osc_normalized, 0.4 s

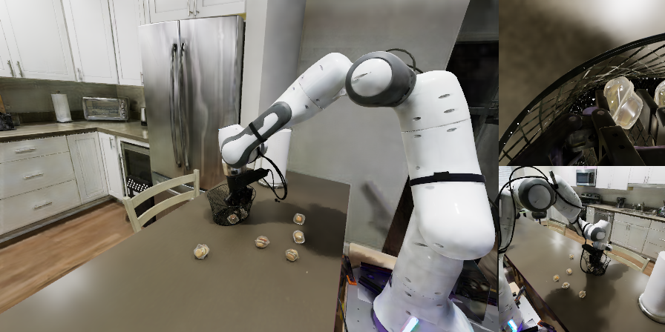R 550 -90 23, -22 0 -98, 29 96 -7, 30. Camera 224 558 483, 40 -85 -33, -89 -45 7

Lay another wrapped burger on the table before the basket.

[0.010, 0.003, 0.134, -0.001, 0.002, 0.011, 0.42]
